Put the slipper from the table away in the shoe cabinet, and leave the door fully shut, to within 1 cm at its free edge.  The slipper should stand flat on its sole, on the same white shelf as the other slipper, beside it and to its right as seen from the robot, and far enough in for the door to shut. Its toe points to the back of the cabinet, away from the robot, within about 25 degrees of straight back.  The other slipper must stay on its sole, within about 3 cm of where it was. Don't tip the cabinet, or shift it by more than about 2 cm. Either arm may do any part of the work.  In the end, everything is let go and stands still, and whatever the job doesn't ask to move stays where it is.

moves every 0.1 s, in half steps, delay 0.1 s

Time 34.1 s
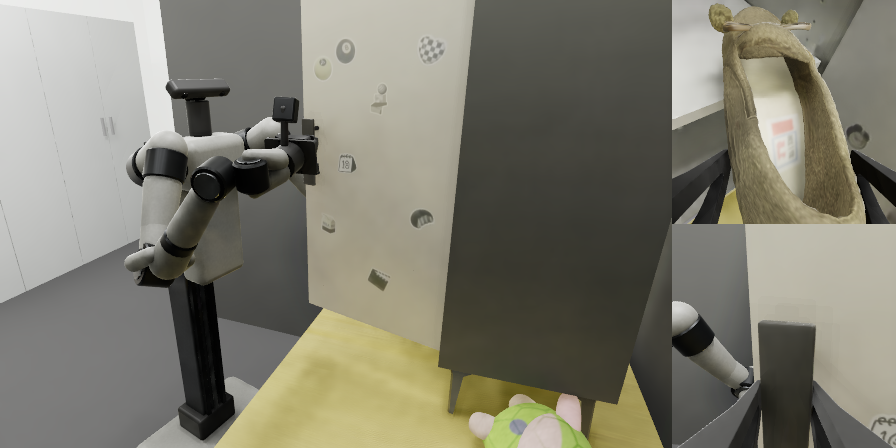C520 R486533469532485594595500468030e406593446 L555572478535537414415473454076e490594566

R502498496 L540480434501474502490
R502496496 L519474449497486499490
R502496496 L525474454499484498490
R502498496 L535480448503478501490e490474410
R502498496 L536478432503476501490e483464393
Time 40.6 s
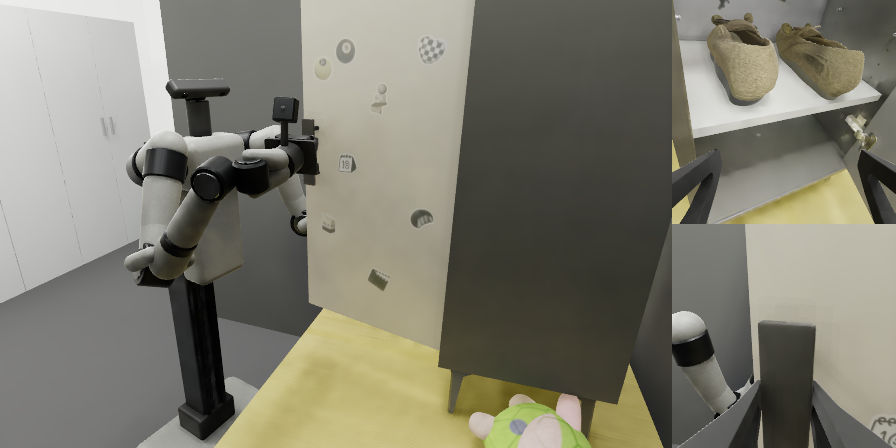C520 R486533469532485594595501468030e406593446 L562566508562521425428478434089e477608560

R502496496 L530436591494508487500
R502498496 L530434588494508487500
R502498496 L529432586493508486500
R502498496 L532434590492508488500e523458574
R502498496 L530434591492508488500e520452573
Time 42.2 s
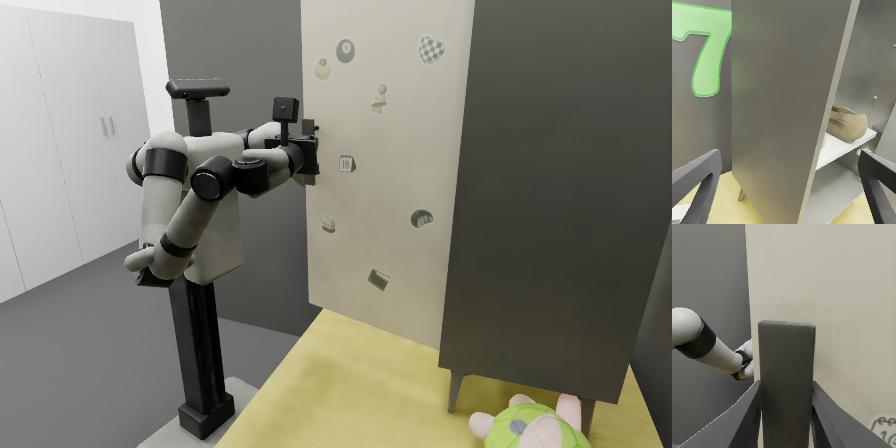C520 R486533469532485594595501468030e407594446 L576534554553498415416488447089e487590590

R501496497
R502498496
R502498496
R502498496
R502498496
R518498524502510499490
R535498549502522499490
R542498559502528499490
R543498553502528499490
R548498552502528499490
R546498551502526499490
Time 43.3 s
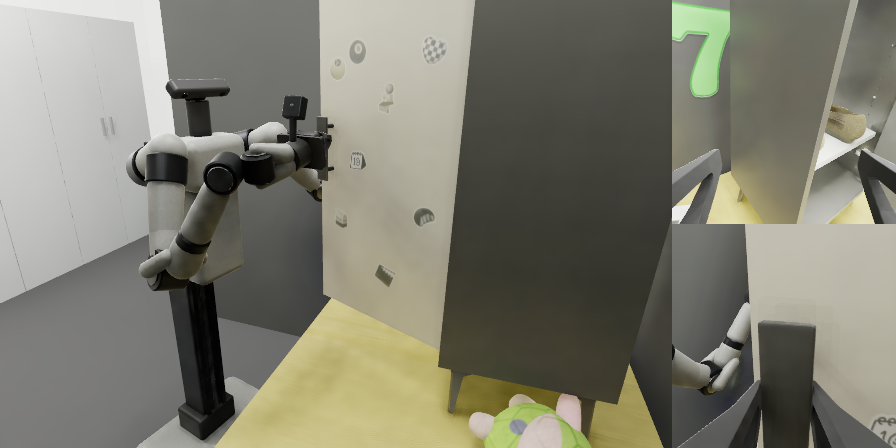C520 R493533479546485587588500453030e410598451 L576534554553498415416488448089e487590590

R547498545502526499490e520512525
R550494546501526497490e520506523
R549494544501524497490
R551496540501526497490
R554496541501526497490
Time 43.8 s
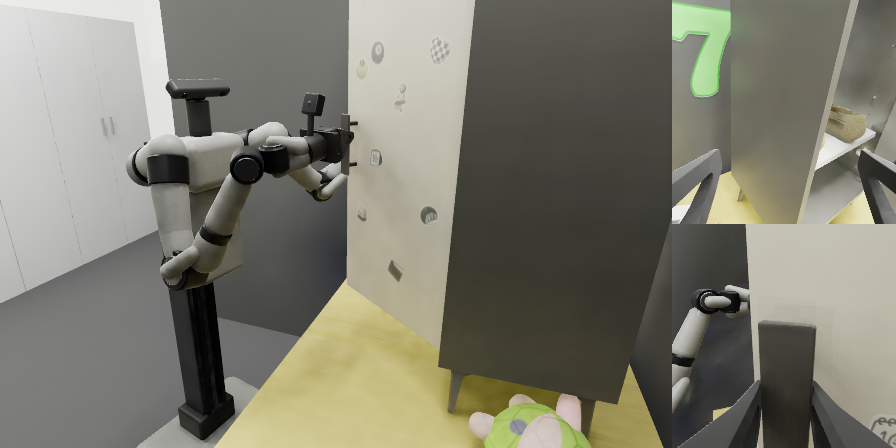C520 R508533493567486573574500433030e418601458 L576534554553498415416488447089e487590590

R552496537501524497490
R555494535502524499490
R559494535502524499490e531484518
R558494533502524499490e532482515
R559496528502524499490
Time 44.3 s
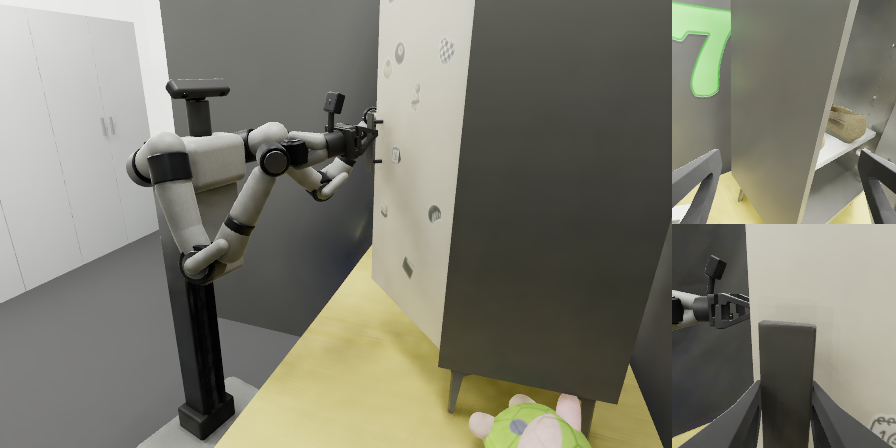C520 R523533502582485555556500417030e426600464 L576534554553498415416488447089e487590590

R562494528499524498490
R560494525500522500490
R562494521502522499490
R567494517502524499490
R564496517500524500490
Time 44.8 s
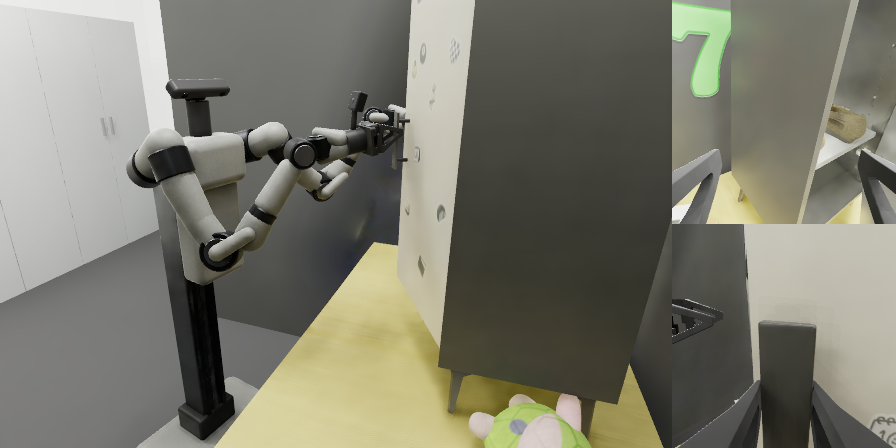C520 R540533507592485536536500407030e435595471 L576534554553498415416488447089e487590590

R563492515501522497490
R565492511501524497490e541482564
R564492510502522499490e541482571
R562490506502522499490
R557490505502520499490
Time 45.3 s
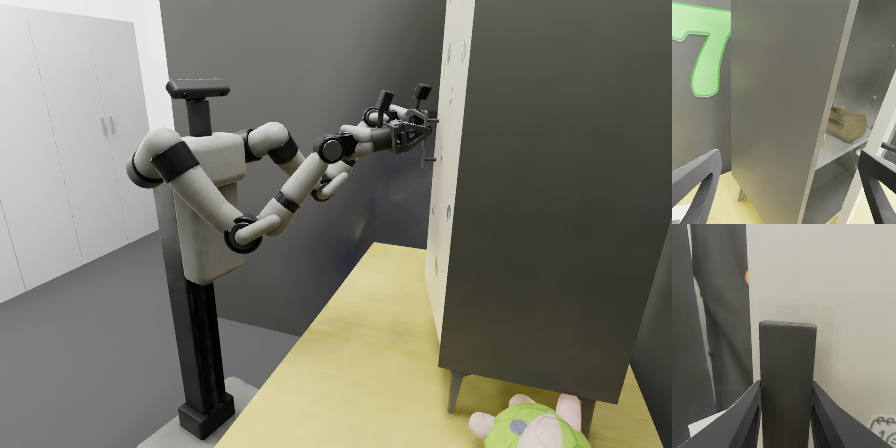C520 R558533509598485514514500401030e445589483 L576534554553498415416488447089e487590590

R548490504502516499490
R535488505501510497490e520480540
R528490505501508497490e514486539
R522492504502506499490
R518492505502504499490
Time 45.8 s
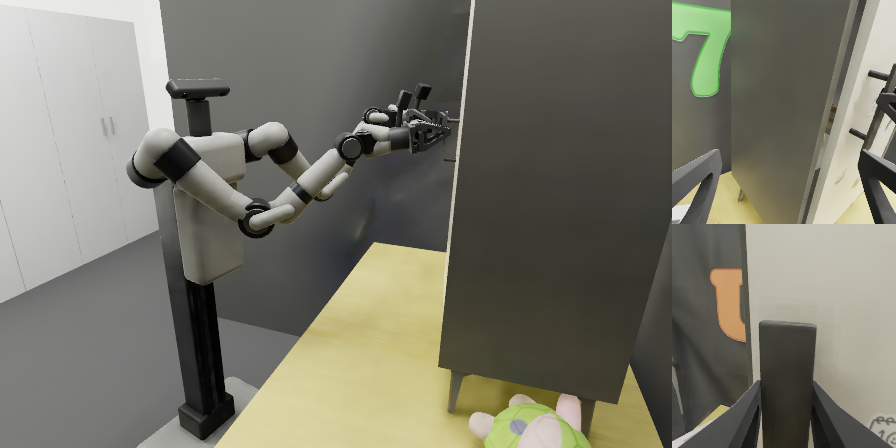C520 R568533507599485500500500400030e451583492 L576534554553498415416488447089e487590590

R515492504502504499490
R511494505
R508494504502502499490
R511492505
R512492504500502500490
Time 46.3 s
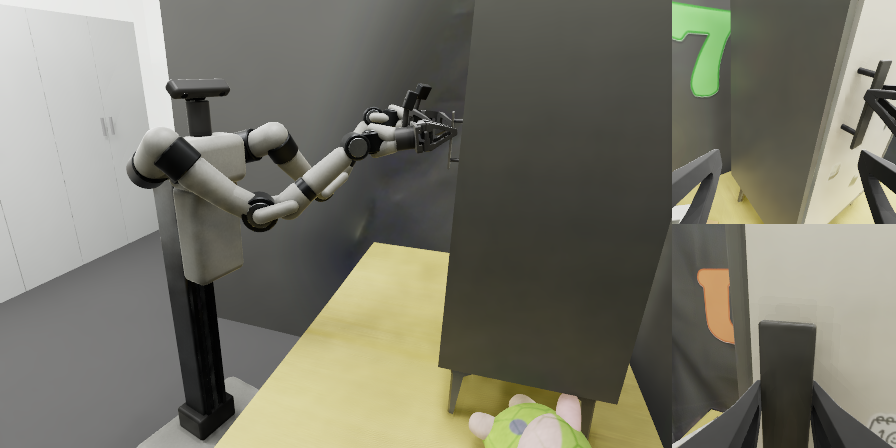C520 R573533507599485494494500400030e453580494 L576534554553498415416488447089e487590590

R512494504500502500490
R507494503
R502496503
R502496503
R502498503
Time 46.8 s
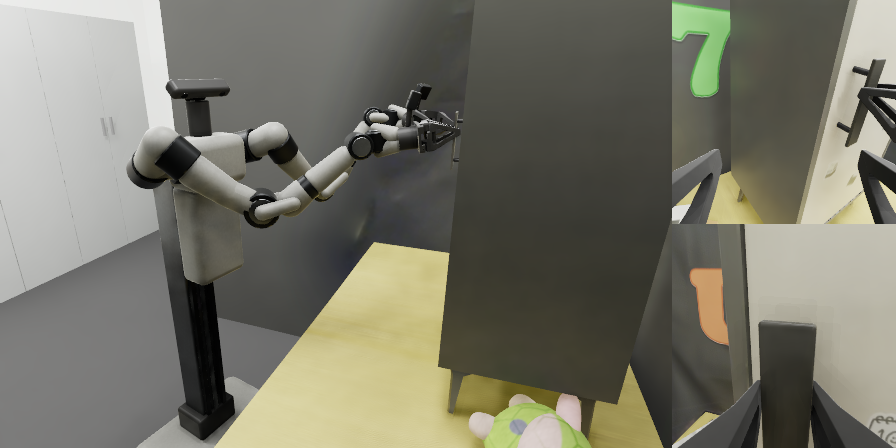C520 R574533506599485492492500400030e454578495 L576534554553498415416488448089e487590590

R502498503
R501498502
R501498502
R501498502
R502496503
R502496503
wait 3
R501498502502498499531
R501498502502498499531
R501498502502496499528
R499490510502494499508
R498490508
R499492506
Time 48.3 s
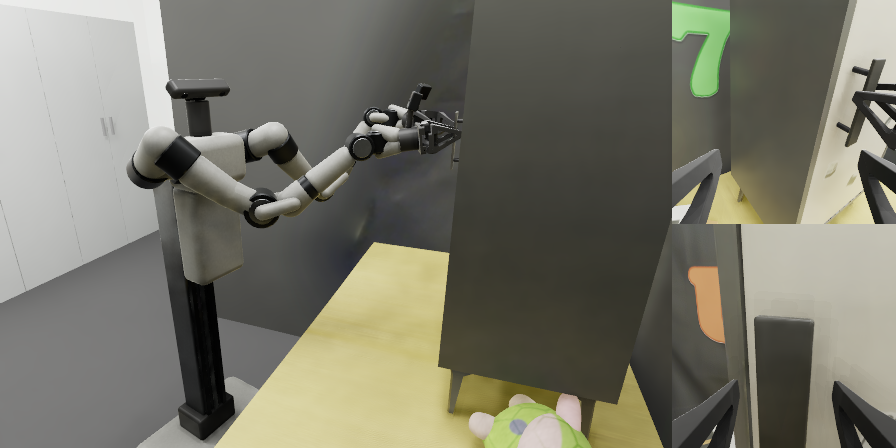C520 R575534506599485492492500400059e453578495 L576534554553498415416488448089e487590590

R499494506
R470498506500496500500
R443504505500492500500
R430524504500490500507
R441548491501492504507
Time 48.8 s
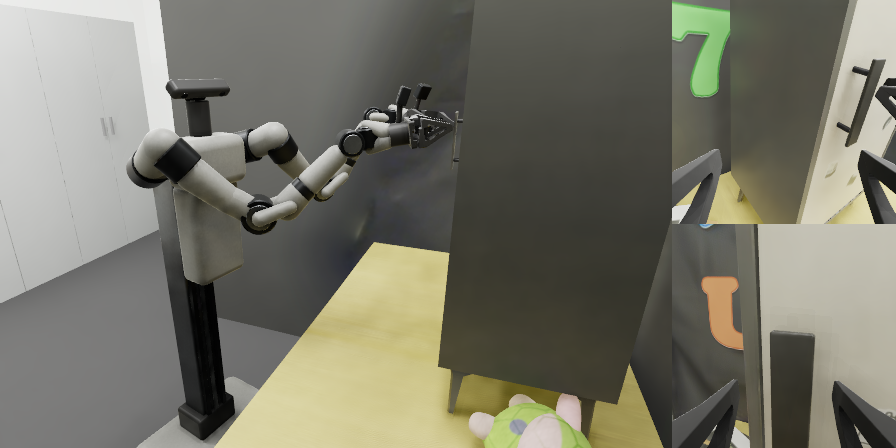C520 R567530507598482496496500400061e451583494 L576534554553498415416488448089e487590590

R452550494499494506505e460562498
R458536499498494504510e465550509
R464528500499494503510
R472522497498494501506
R477520501
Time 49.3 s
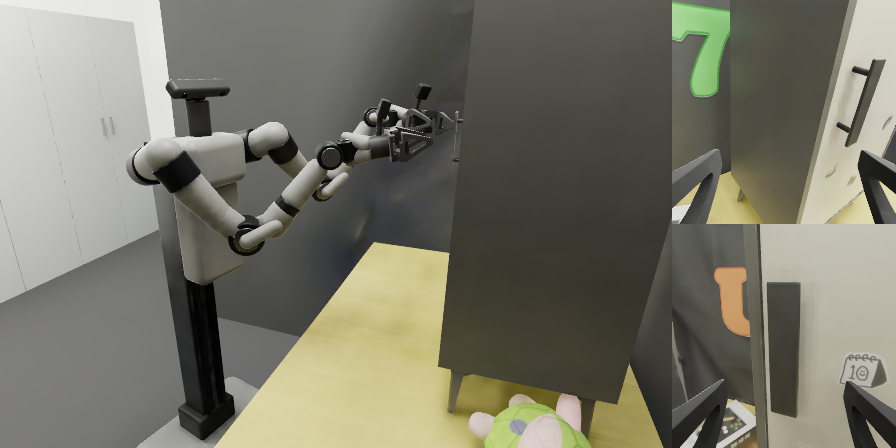C520 R556537506599484501501501400074e443595493 L576534554553498415416488448089e487590590

R482522505e481524515
R484518506499496503500e484522523
R487514502
R485504503
R484504506498496501500
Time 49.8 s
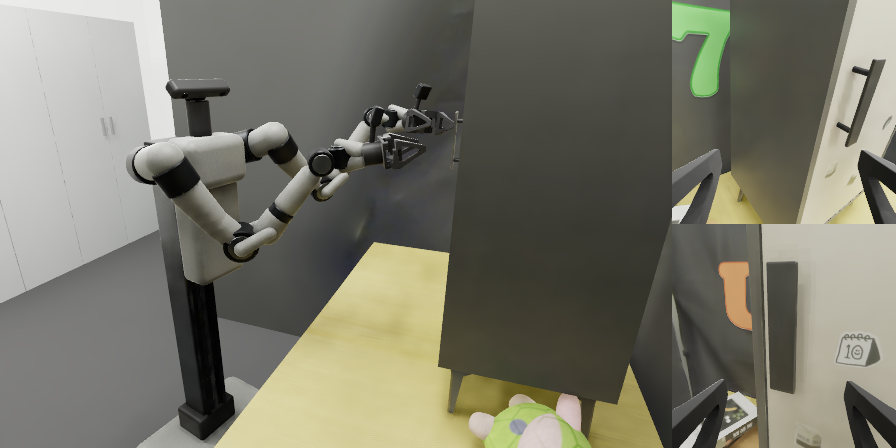C520 R552541505599484503503501400075e439600494 L576534554553498415416488448089e487590590

R488510503
R494514502e491510511
R498510504e495506513
R499506506
R498496508
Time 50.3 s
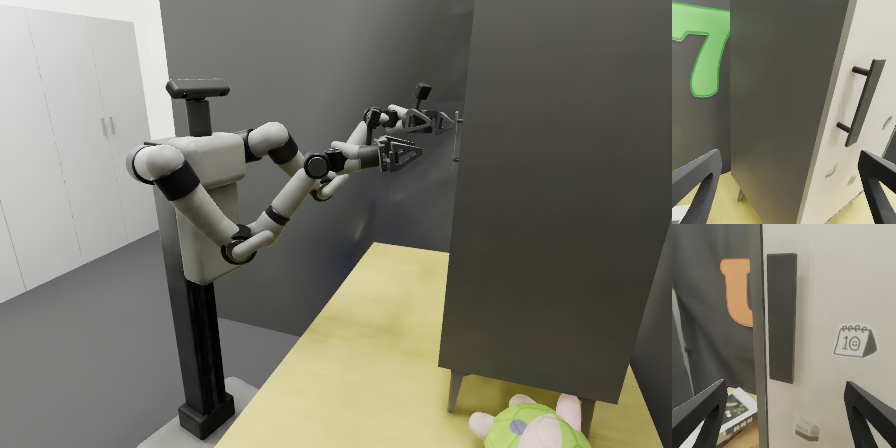C520 R550543505599485504504500400075e438602495 L576534554553498415416488448089e487590590

R498496508
R498496508
R499498506
hold
R498496501
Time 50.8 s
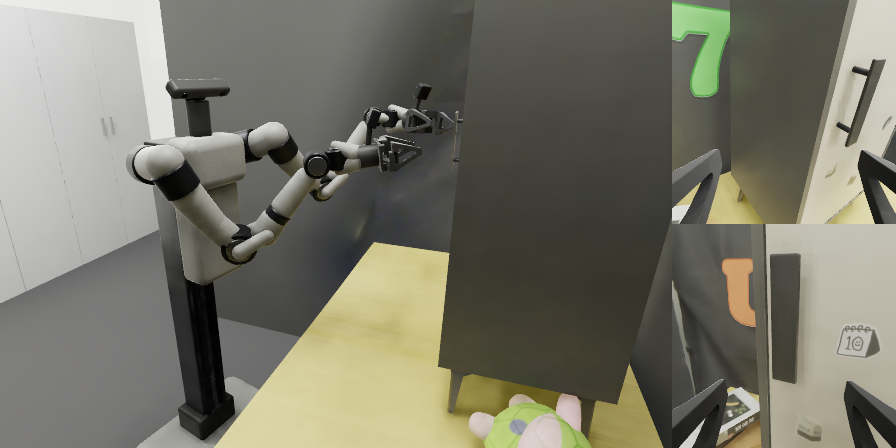C520 R550543505599485504504500400075e438602495 L576534554553498415416488448089e487590590

hold
hold
hold
hold
hold
hold
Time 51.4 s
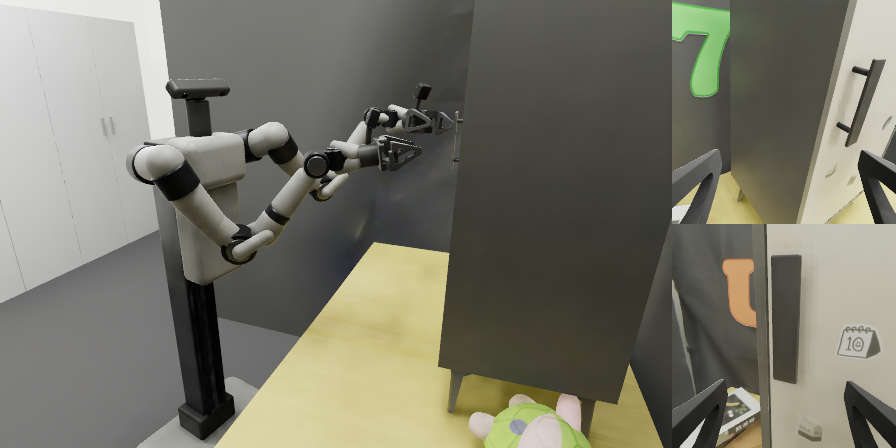C520 R550543505599485504504500400075e438602495 L576534554553498415416488448089e487590590

hold
hold
hold
hold
hold
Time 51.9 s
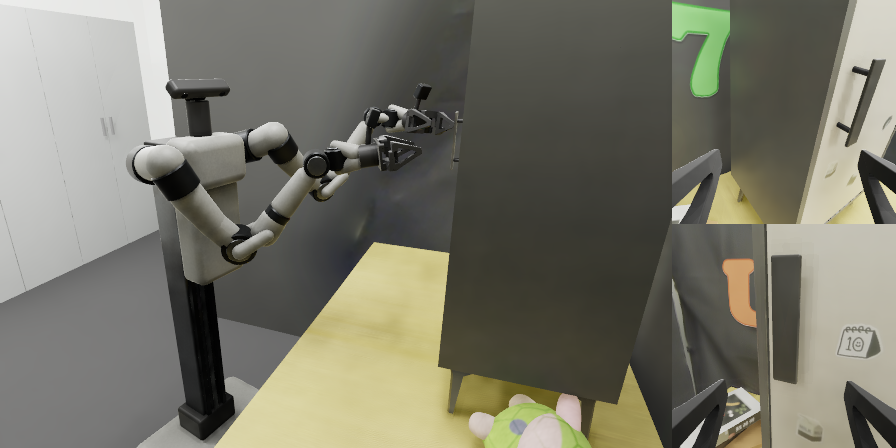C520 R550543505599485504504500400075e438602495 L576534554553498415416488448089e487590590

hold
hold
hold
hold
hold
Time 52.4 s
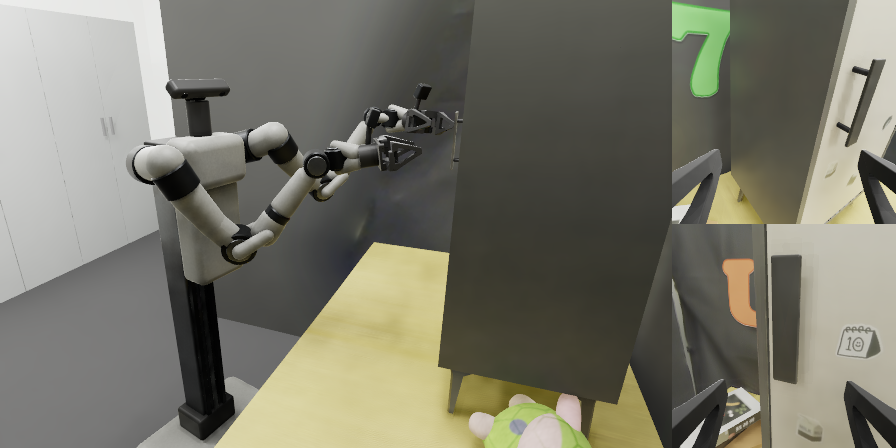C520 R550543505599485504504500400075e438602495 L576534554553498415416488448089e487590590

done
